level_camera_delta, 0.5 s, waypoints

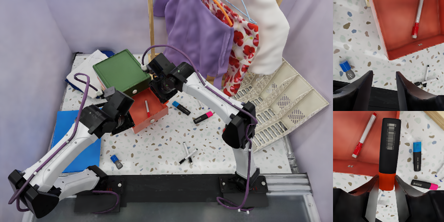R -9 782 486, -31 89 34, 73 -1 69, 27. L -156 768 355, -1 84 54, 91 -21 35, 39. Camera 973, 1 88 48, 100 -1 0

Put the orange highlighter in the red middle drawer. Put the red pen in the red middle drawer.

R450515488502514497473 L470545459494497501506
